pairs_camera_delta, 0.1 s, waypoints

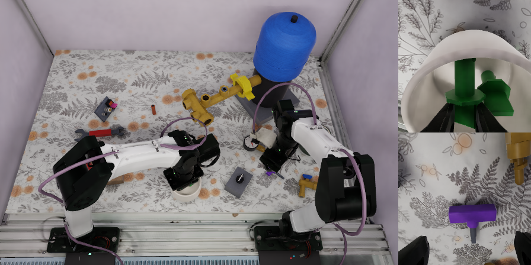R 246 93 978, -3 50 86, 66 -64 39, 66. L -48 158 934, -4 49 87, 87 -41 27, 18. Camera 956, 4 -49 -87

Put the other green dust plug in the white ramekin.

R: position x=+0 y=+1 z=-1 rotation rx=-0.3 ry=+0.3 rz=-0.2 grip=+1 | L: position x=-1 y=+0 z=+5 rotation rx=-0.1 ry=-0.3 rz=+0.5 grip=+13
